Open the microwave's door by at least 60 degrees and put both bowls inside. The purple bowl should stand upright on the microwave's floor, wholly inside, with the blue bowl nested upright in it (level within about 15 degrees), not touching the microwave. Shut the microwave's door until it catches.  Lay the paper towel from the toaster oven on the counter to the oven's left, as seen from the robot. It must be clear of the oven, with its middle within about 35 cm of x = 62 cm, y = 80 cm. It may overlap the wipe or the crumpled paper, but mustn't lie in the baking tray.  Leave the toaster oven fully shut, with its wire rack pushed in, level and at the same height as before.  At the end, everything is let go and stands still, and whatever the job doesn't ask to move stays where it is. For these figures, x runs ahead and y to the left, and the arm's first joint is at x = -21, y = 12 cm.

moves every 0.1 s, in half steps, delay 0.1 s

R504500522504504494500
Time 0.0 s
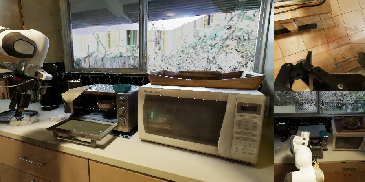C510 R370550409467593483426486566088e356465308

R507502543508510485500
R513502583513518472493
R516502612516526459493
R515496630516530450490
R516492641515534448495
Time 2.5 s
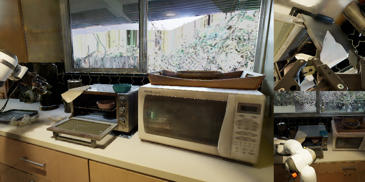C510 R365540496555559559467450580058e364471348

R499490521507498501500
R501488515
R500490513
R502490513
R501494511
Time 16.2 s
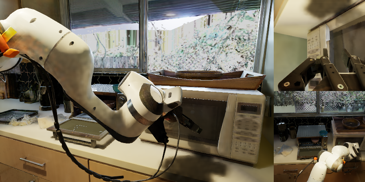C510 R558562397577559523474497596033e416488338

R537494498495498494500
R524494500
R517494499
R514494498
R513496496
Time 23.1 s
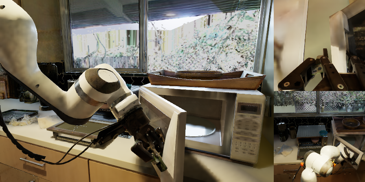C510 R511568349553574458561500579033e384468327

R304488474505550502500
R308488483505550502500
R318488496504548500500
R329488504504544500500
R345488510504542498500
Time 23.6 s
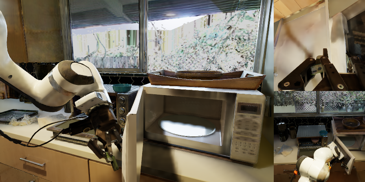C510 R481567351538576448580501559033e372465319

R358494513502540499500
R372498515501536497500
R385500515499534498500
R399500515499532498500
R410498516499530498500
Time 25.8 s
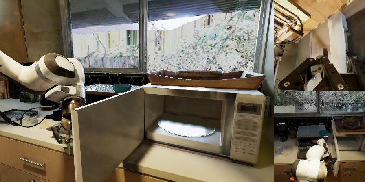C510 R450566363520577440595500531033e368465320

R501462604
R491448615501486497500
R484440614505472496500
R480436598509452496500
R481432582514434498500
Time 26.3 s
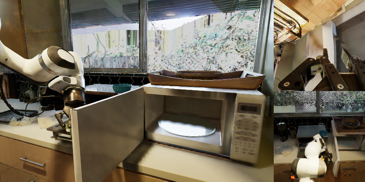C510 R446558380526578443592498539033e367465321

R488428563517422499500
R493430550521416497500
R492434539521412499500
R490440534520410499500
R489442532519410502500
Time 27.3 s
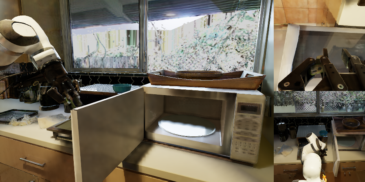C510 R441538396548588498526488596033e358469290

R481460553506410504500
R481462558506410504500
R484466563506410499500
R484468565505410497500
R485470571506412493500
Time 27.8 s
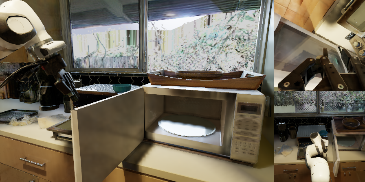C510 R438532405536590526470485594033e365474279

R487470575506412488500
R490472582508412485500
R493474588511414481500
R497480592514416478500
R496486595517416474500
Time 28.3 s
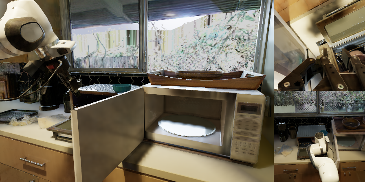C510 R434530418522587544426485566033e378476278

R499494600521418470500
R500498606524420466500
R503504614528424465500
R505510622531426463500
R508516633536432463500
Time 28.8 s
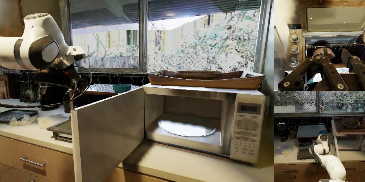C510 R432534436507577563403492521033e394479284

R515518643538436464500
R522520649538450469500
R528520651541462474500
R534516641537480480500
R539512628533492486500
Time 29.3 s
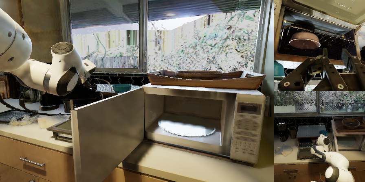C510 R433544460494562578400503491033e413484299

R537500600527500492500
R537490578523504491500
R532476549517504490500
R529468528515502489500
R526466517512502488500
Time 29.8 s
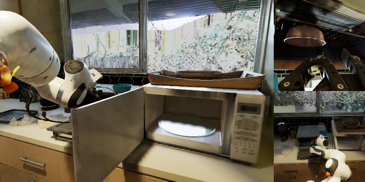C510 R435549473494556583400502491033e420488313

R523466511510502489500
R520468510510500489500
R518468509510500489500
R515474508508500489500
R507484506504500494500
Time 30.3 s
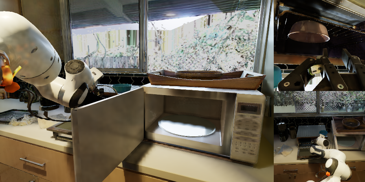C510 R437545474496552585400506492033e421488314

R504492503
hold
hold
hold
hold
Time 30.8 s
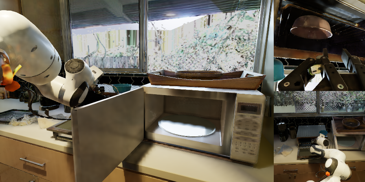C510 R438544475497552586401507492033e420488314

hold
hold
hold
R499518521498500496500
R497534541496498495500
R497546559495498494500
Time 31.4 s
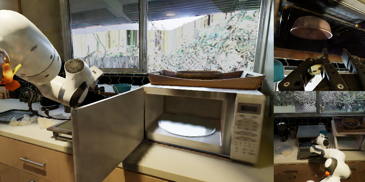C510 R438546476497553585401508492033e420488317

R498548570497498493500
R500542564
R504536556
R505532544
R508532536
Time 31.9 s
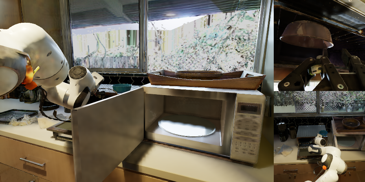C510 R436554487498554584401510491033e420490329

R507530532
R505530529
R501522521
R500516513
R502512508
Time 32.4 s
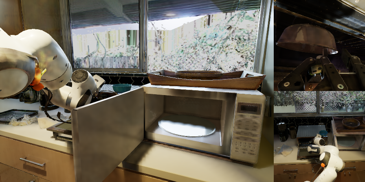C510 R437558491499555584401511491033e420491335

R502510504
R502510504
R499512503
R497510504
R495508504
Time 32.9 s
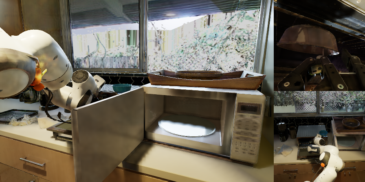C510 R438559491499555584401511491033e421491335

R497504504
R499502503
hold
hold
hold
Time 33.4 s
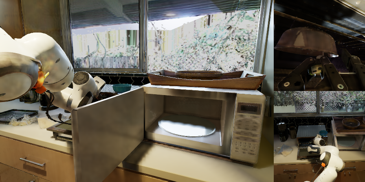C510 R437560491498554584401511491033e421493335

hold
hold
R498498501500500500467
R500498500500500500467
R500498500500500500470
R500500500498500501480
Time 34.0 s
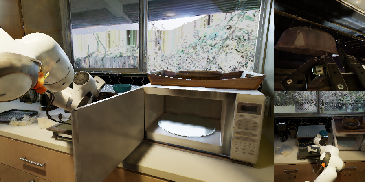C510 R437559492498554584401511491010e422493335

R499500498498500501490
R497502499498500501495
R493494490498498501495
R490486483497498499495
R485478468
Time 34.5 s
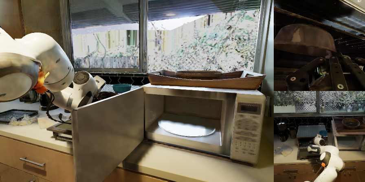C510 R437558492498553584401511491005e421492334

R482476453496498497495
R475482425
R469488402496498495495
R460494375493498494495
R454496358493500494495
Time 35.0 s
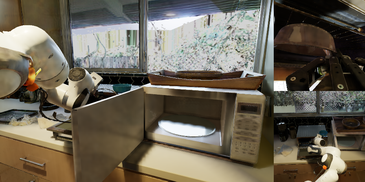C510 R433552483496552585401510489005e420489324

R460486351496502495495
R465478353496504495495
R488440368496508497495
R507406384497510499495
R532378405499510498495
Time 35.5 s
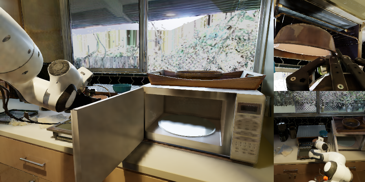C510 R430544461499552585401513491005e413484303

R550358419500510500495
R577360425502510499495
R598364431502510499495
R624384434502510499495
R636400437499508498495
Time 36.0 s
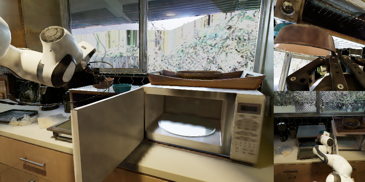C510 R447515447508550586401515500005e407486284

R648426434499506498495
R655444430497504499495
R661472423497504499495
R659490420
R653516421
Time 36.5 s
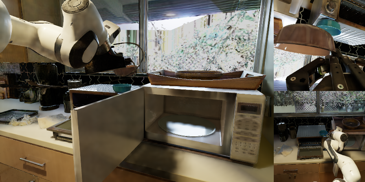C510 R478504432514550586402518506005e411494277

R648536421499498503495
R636568427
R624594430502492504495
R606620443502490504495
R594638451502488504495
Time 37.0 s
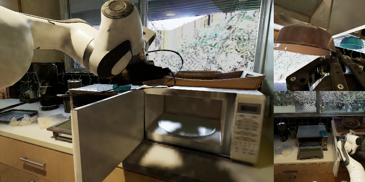C510 R505517415515551585402517507005e419505274

R585646473502488504495
R581648493504488503495
R571628515504490503495
R563610530502492504495
R547576533502494504495
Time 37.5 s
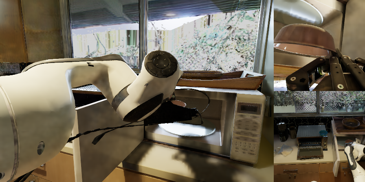C510 R520545412509549586401513503005e428520275

R536550529
R523524516
R515508504
R509500496
R505498491
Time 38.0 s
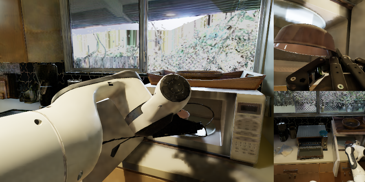C510 R524552417507548588401511502005e433526280

R503498492
R501498493
R500498496
R499496498
R499496498
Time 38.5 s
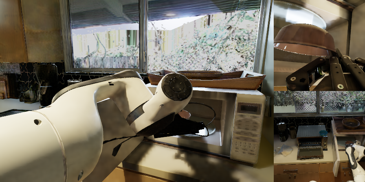C510 R525552416507549587401512501005e433526280

R499496498
hold
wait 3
R510518522
R522534545
R539556577
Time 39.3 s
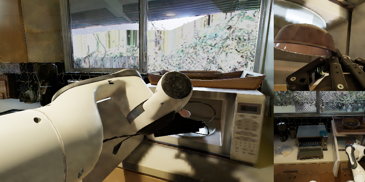C510 R525552417506549587401513500005e435527283

R554572605
R563572618
R568566620
R569554613507504501495
R569546602507504501495
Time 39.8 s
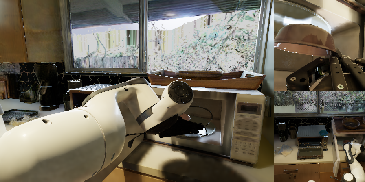C510 R531562434505552585401512499005e441530298

R565546589505504502495
R558548581
R548556564
R539562550
R529566533
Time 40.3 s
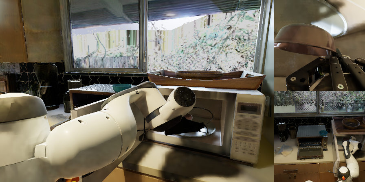C510 R540567449506550586401513500005e444537317

R522566518
R513552509e499520525
R509540505e501512515
R504526505
R503518505
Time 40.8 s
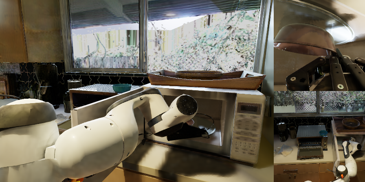C510 R543574452506550586401512500005e444541324

R501516506
R499516507
R501514506
R502510504
R504504503
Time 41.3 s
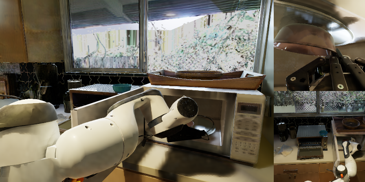C510 R543576452506550586401511500005e444542325

hold
hold
hold
hold
hold
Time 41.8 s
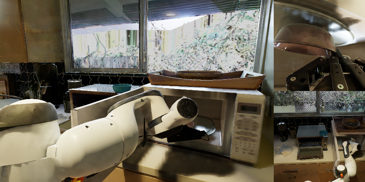C510 R543576452506550587401511501005e444542325

hold
R498500501500500500519
R498500501500500500519
R498500501500500500518
R497502499500500500509
R494478492
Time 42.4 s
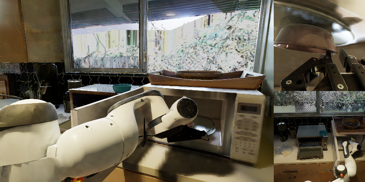C510 R543576453507550587401512501024e444541324

R490456483
R472444451
R455438420
R434422390501498506505e486424340
R417412371502498510505e470420321
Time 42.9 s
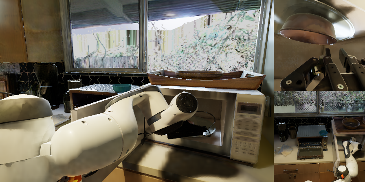C510 R543569447508549587401514502024e443537318

R404386373504498513508
R398366384503498516500
R390348417502500514507
R386338446499498512500
R381338488495498504500
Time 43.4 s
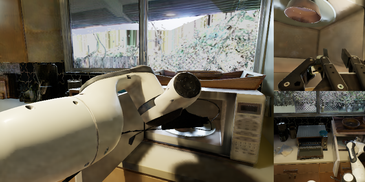C510 R530542426506543590400508503035e437522293

R382340517493500499500
R375354544488502494500
R374366560487504491500
R363396574486504489500
R353422581488504488500
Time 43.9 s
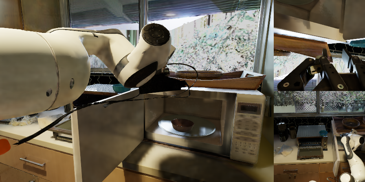C510 R509514435507545589401512502035e428506290

R345458583489502490500
R339484581489502492500
R338504579488502494500
R340516578490504494500
R355522573491510495500
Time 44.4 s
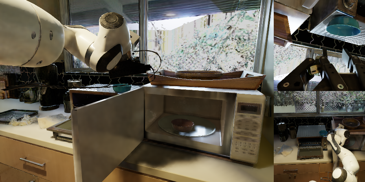C510 R480509454507548587401516499035e420491297

R370526571493514499500
R404526555494518501500
R431524542495520503500
R464514522496516502500
R485506510498512501500
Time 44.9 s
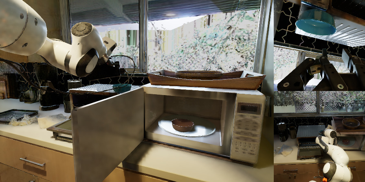C510 R462514465512551585401515505035e411482304

R496498500498508501500
R496494497
R494492496
R492492497
R491492500
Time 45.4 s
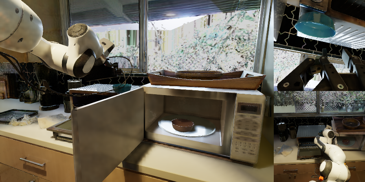C510 R462515465516552584402515509035e408478307

R489494501
R491496500
R493498499
hold
hold
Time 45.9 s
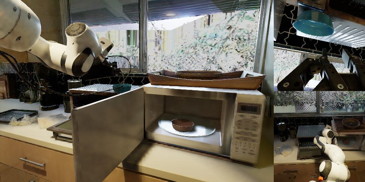C510 R461514465516552584402515510035e407478307

hold
hold
hold
hold
R501518526
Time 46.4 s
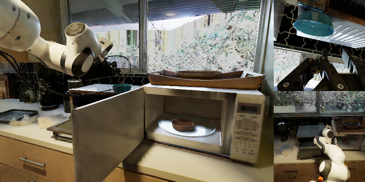C510 R461514465516552584402515510035e407478308

R503538552
R506554568
R508556578
R513546569
R518536560
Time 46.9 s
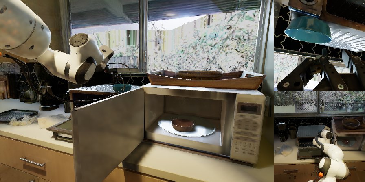C510 R460523473515552584401514509035e410480314

R521530548
R520528542
R517528536
R515526535
R511518528
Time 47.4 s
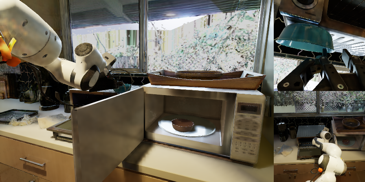C510 R462530480516552584402515510035e413482323

R509508520
R507502514
R508500512
R507500510
R507502510
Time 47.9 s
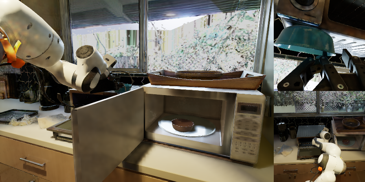C510 R463531482516551584402515510035e413482325

R504502509
R502502508
R500502504
hold
hold
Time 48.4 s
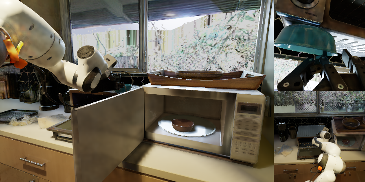C510 R463531483516551584402515510035e413483326

hold
hold
hold
hold
R500502500500500500464
